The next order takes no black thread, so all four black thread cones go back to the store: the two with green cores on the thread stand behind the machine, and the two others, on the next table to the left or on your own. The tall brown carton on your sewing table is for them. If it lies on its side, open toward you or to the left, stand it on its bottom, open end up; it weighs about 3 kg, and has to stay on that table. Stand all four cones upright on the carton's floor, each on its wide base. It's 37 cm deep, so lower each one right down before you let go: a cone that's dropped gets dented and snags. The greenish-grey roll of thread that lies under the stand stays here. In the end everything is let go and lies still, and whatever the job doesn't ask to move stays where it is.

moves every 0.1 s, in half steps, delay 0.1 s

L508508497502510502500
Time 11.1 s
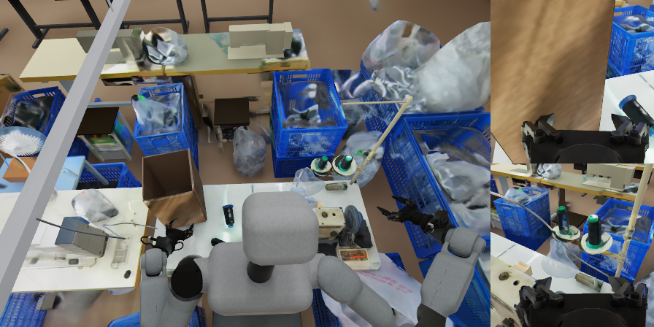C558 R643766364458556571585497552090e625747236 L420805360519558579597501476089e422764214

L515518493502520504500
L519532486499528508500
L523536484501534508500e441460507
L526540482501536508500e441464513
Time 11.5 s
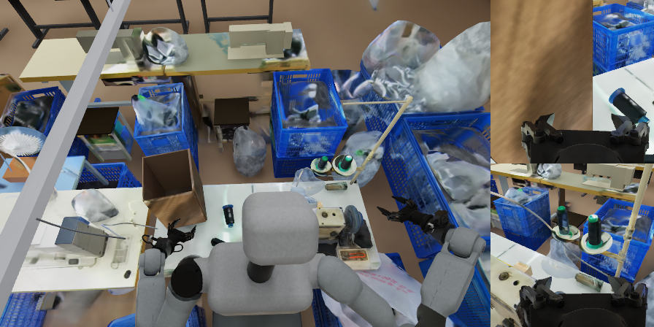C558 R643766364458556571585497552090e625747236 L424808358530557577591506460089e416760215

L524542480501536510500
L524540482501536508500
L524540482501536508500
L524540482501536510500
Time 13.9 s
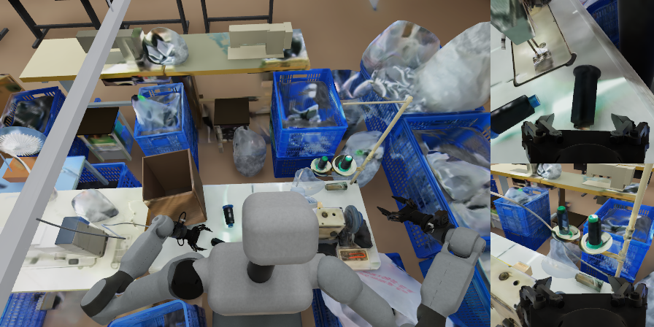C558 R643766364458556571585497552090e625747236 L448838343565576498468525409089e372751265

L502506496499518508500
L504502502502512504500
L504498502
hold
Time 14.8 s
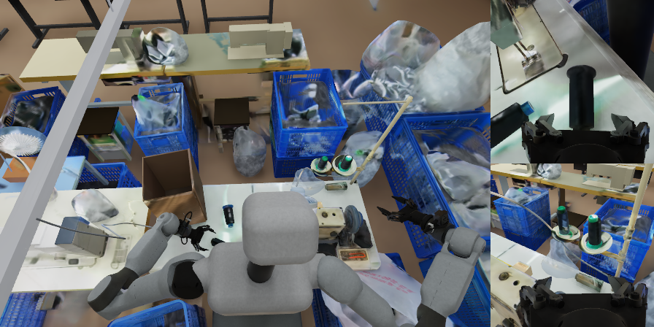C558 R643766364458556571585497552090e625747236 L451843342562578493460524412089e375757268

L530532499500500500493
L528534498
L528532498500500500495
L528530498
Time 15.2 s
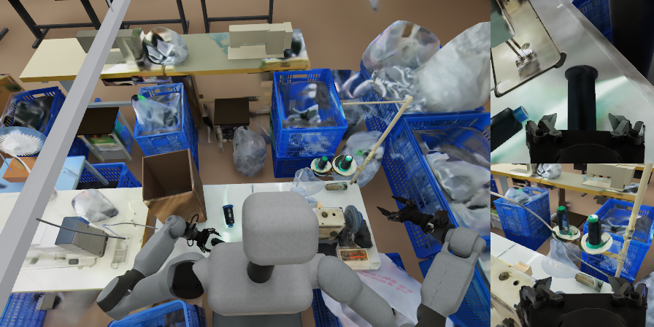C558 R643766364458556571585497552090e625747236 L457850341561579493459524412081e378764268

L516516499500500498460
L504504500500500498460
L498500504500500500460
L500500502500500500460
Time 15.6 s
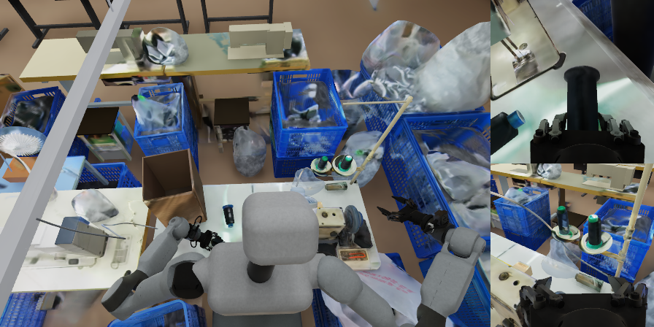C558 R643766364458556571585497552090e625747236 L460853341562578493459524412050e381767268

L500500502500500500460
L500500500500500500460
L493476507505498508490
L485452517513498517490
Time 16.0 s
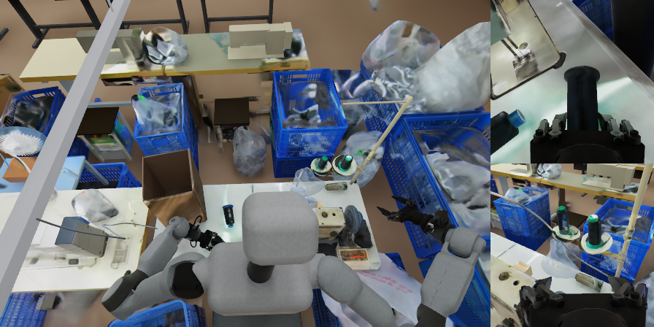C558 R643766364458556571585497552090e625747236 L459852341561579493459524412050e380766268

L480446524520500524490
L478458526524500528490
L478464522524502528490
L478466522523502530490
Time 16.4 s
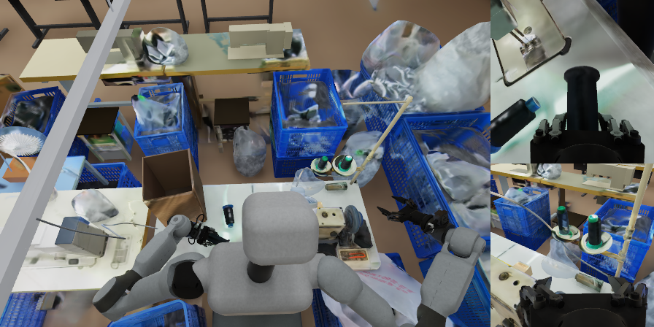C558 R643766364458556571585497552090e625747236 L453844347544589506456528415050e376760267

L476470522522502530490
L479472516520502530490
L475474516521502532490
L477474514521504532490
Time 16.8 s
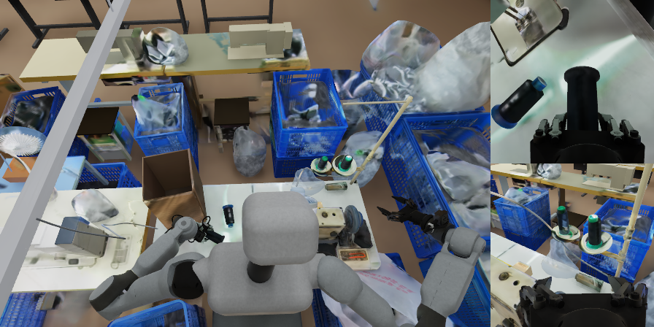C558 R643766364458556571585497552090e625747236 L446839352522595521449529419051e375757268

L477478510520506530490
L477480510520508530490
L473484506519508532490
L476486502517508532490
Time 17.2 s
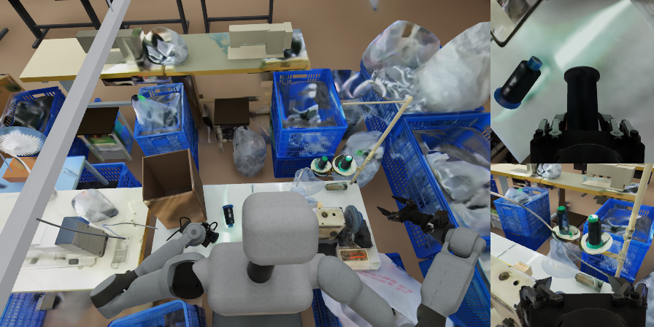C558 R643766364458556571585497552090e625747236 L439835355499594535439527426051e374757270

L478492496518508530490e499502508
L476494496518510530490e498496504
L473500490515512531490
L473500490518512530490
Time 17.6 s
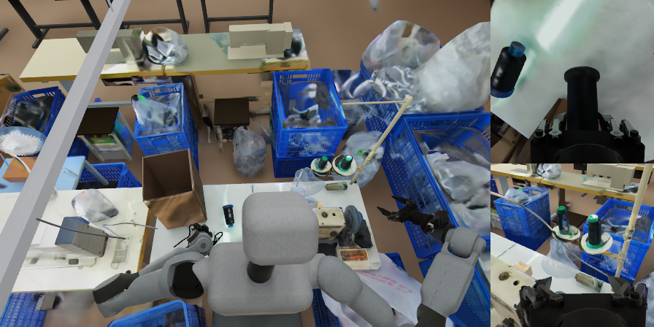C558 R643766364458556571585497552090e625747236 L432833356480585549428521434051e374757270

L471508481516514529490
L468512479516514529490
L466516477516514529490
L466516477514514527490
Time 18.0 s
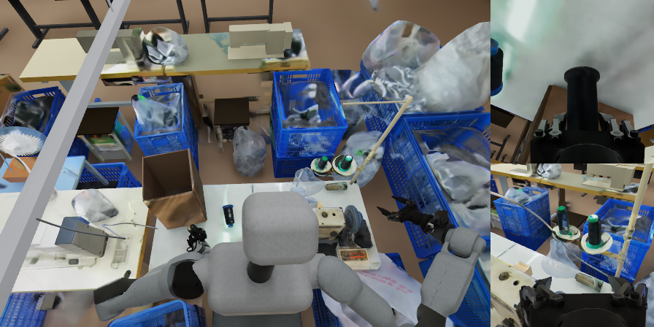C558 R643766364458556571585497552090e625747236 L425833354467568565417512446051e375756266

L479514482507508517490e507498466
L483512486507508515490e511502461
L481508490511508515490
L479514486509506515490
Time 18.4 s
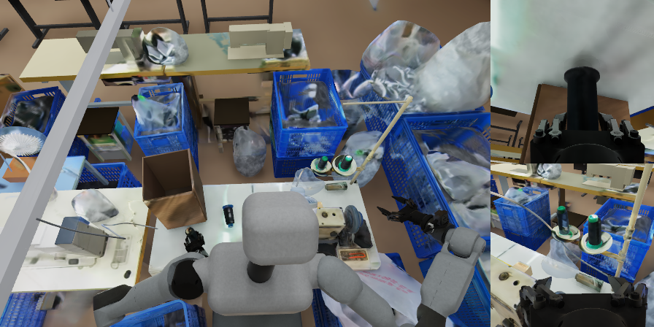C558 R643766364458556571585497552090e625747236 L422834351464560572413506452051e376756261

L487510489505506510490
L493512491502504504490e511502471
L494510497502502504490e515506467
L490510497504500504490
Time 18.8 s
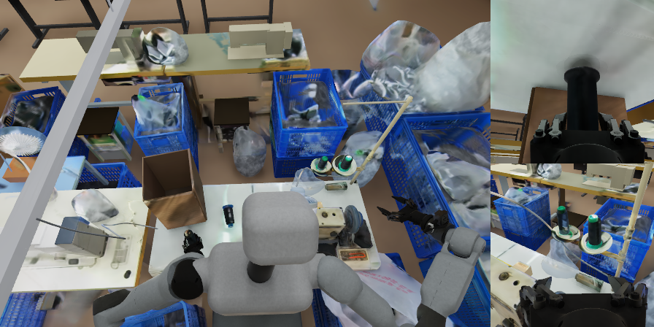C558 R643766364458556571585497552090e625747236 L419837350464555575410502455051e377756258

L494508499
L494510497502502502490
L498508498e514506473
L498504498e514506475
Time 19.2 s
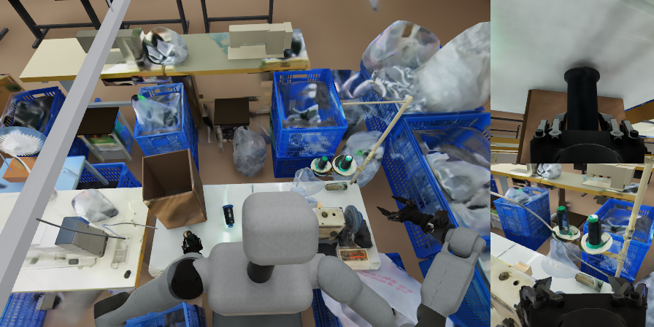C558 R643766364458556571585497552090e625747236 L418839350464553576410501456051e378757255

L496500498
hold
hold
hold
L500498500502500502522
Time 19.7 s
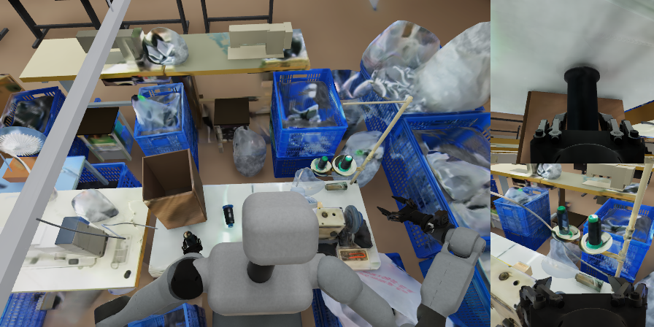C558 R643766364458556571585497552090e625747236 L418839349464553576410501456051e379757252

L500498500500500502522
L498502498498500500519
L500500500500500500505
hold
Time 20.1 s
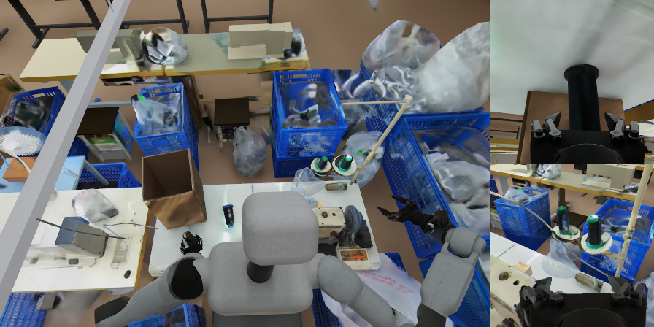C558 R643766364458556571585497552090e625747236 L418839349463553576410500456071e379757252

hold
hold
L500502498492496495500
L500500498487492489500
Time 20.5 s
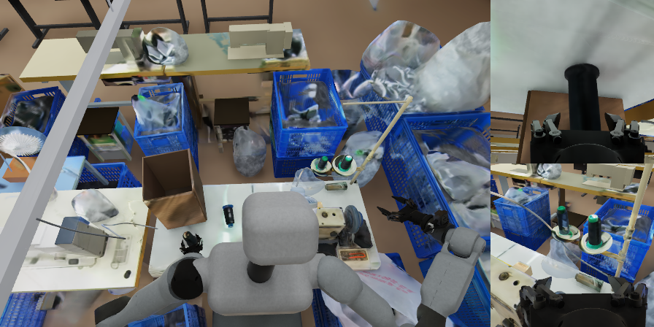C558 R643766364458556571585497552090e625747236 L418840349463554575410500456071e379757253

L501490508483490483500
L501492508478486480500
L503486512480486480500e493492509
L503486510480488478500e493492507
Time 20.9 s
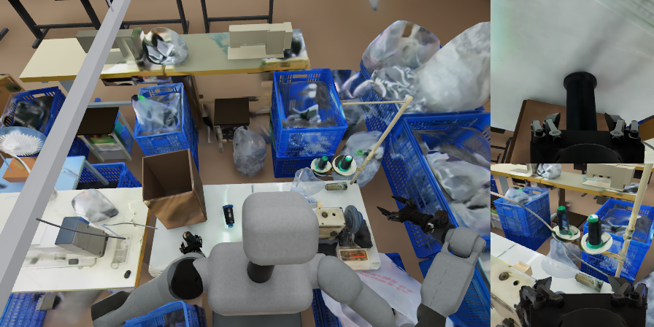C558 R643766364458556571585497552090e625747236 L418841348465571561415503447071e377755256

L501488508478486478500
L499488508478486480500
L499486512480486480500
L499488512480486480500
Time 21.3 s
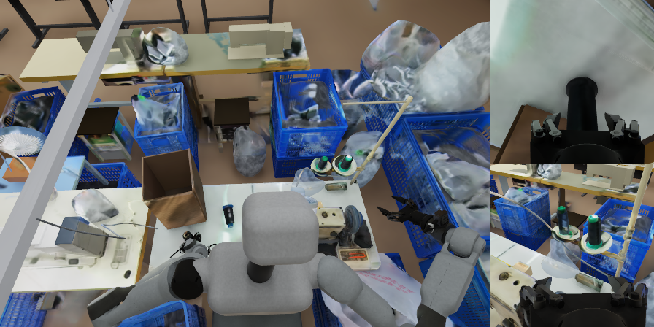C558 R643766364458556571585497552090e625747236 L419840347472586543422506437071e376754259

L497488514480486480500
L495490512477486482500
L493492511477486482500
L495494512478486480500e484486543
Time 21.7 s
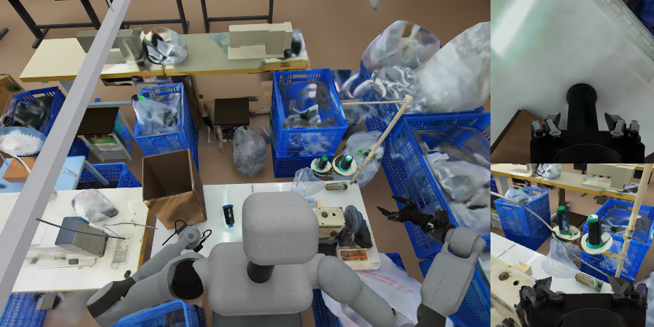C558 R643766364458556571585497552090e625747236 L420839346485597520431504428071e374754264

L493494511478484480500e478474548
L487494511479484484500
L491496507483488486500
L495496510487492489500e487478531
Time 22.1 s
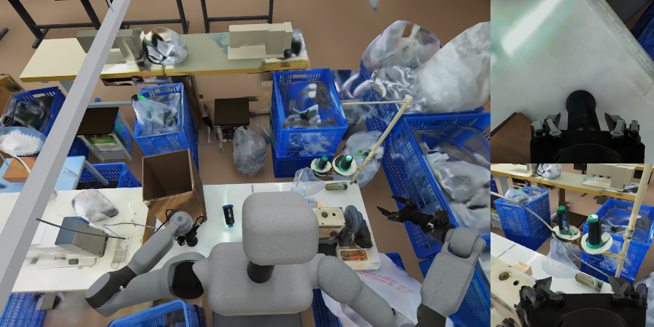C558 R643766364458556571585497552090e625747236 L420839347496600504438501422071e372753271

L495498508494496495460e486474525
L490500505500498502460
L500502500500500500460
L500500500500500500460
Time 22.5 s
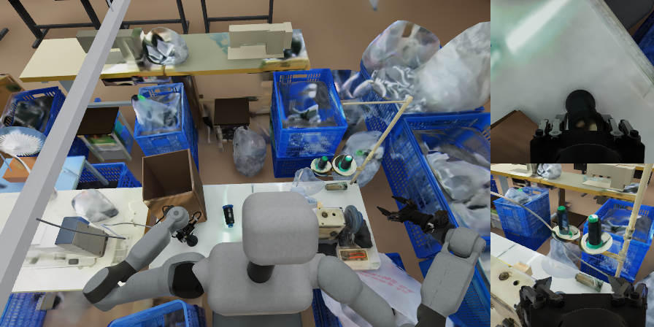C558 R643766364458556571585497552090e625747236 L419838348499600500440500420048e371751274

L500500500500500500460
L500500500500500500460
L500470500
L500440500
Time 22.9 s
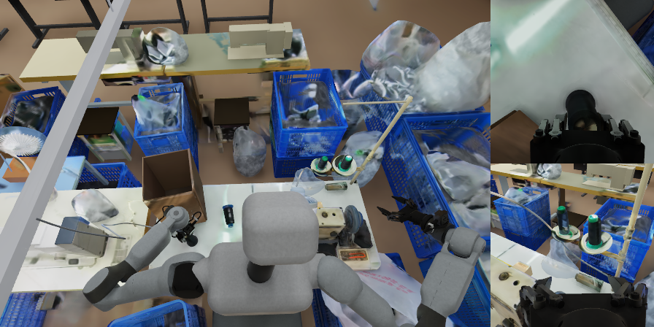C558 R643766364458556571585497552090e625747236 L419838347500600500440500420049e370748275

L497414508e470406525
L497404508e467378531
L491390511
L493384513502500500490
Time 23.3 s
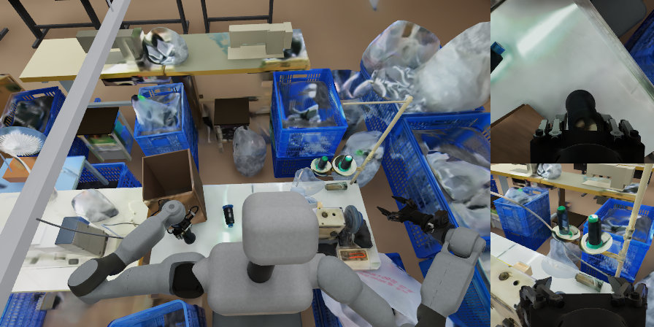C558 R643766364458556571585497552090e625747236 L419820347500600499441499419049e366730279

L489382513
L485380513502498504490
L491382513e529382484
L491380515e536380479
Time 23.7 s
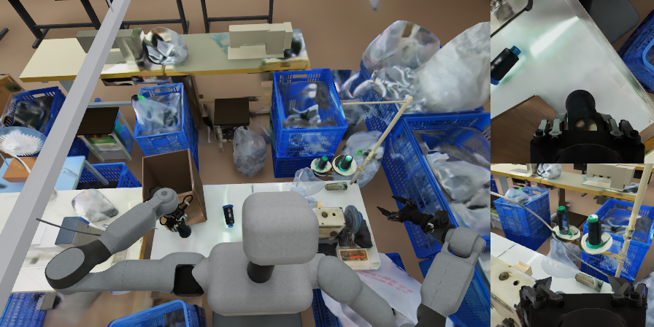C558 R643766364458556571585497552090e625747236 L418796348501600498442499419049e367699281

L485380517504500504490
L488380517
L490378517504498502490e543420472
L490378517e553408472
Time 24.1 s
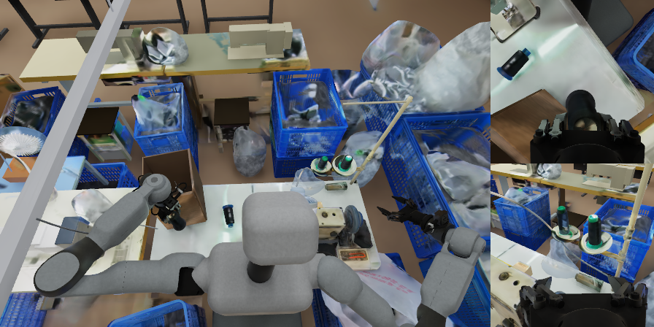C558 R643766364458556571585497552090e625747236 L417772350500600498442498419049e373681276

L486380519
L488380521502498502490
L482390545502494502490e554428507
L474400566504492504490e562418525
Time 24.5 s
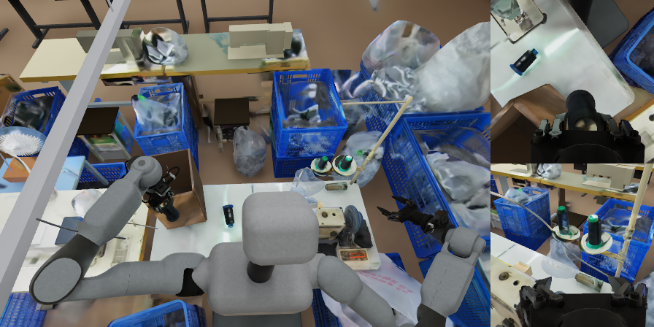C558 R643766364458556571585497552090e625747236 L415748353500600498443498418049e382668272

L480444544502494504490
L492482517
hold
hold
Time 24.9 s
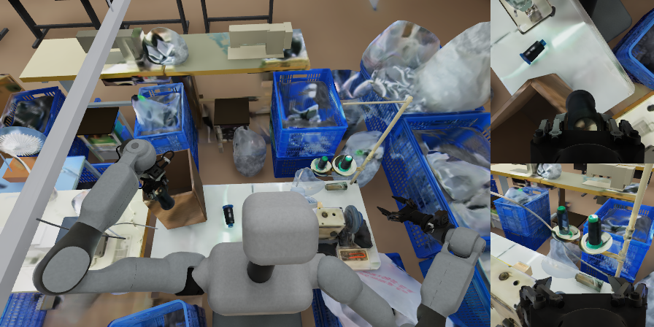C558 R643766364458556571585497552090e625747236 L412739360498600499446498416049e389658276

hold
L495492530508496503490
L489486559516492503490
L490490545512494503490e537462509
L488502543508492503490e549454518
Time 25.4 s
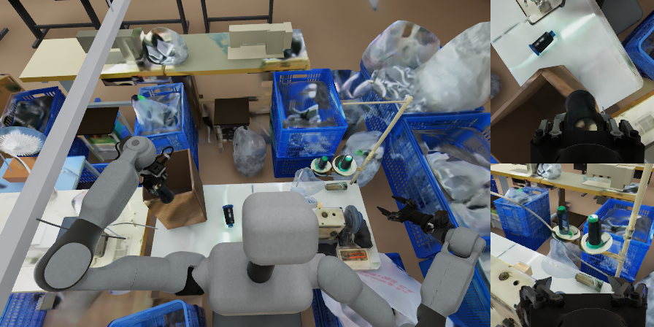C558 R643766364458556571585497552090e625747236 L411737367497600505448503414049e390657278

L479512556508488505490
L478516566508486505490
L486510545506492503490e527478532
L487526535500494502490e527482538
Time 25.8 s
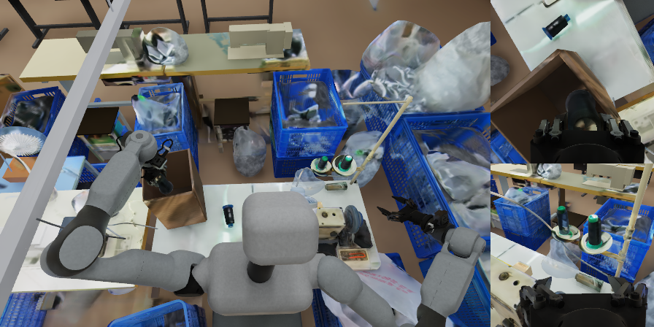C558 R643766364458556571585497552090e625747236 L408739378494599511455507411049e397651285

L479546534496492502490
L477560538494490499490
L485538529496492500490
L486544519494496499490
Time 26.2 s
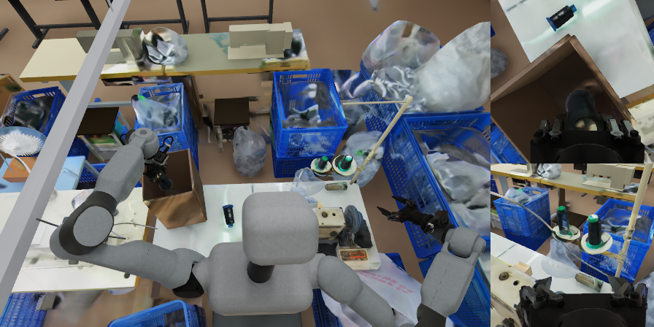C558 R643766364458556571585497552090e625747236 L404748385493599508460504409049e399650295

L486556519492496497490
L485570517488494497490
L489548513492496497490
L491548511494496497490
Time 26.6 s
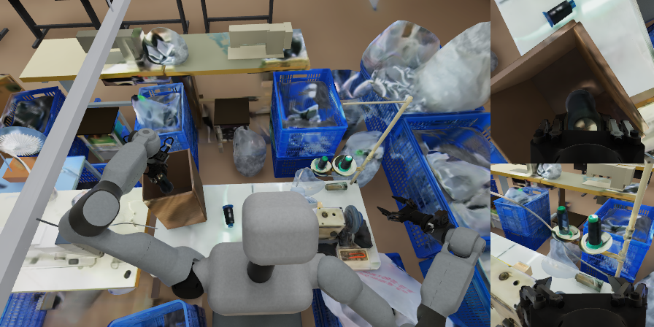C558 R643766364458556571585497552090e625747236 L401760389494600501463498407049e399653306

L491560513494496497490
L487572511492496497490
L491550509494496497490
L494550505
